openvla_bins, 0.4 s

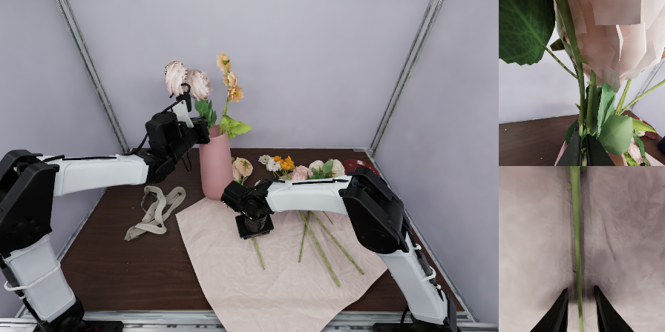R 10 213 759, -5 54 84, 96 -19 19, 34. L -137 -144 722, 35 -62 70, 91 5 -41, 4. Camera 667, 1 -77 -64

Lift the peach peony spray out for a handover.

128 128 128 128 128 128 93 126 128 129 128 128 128 0
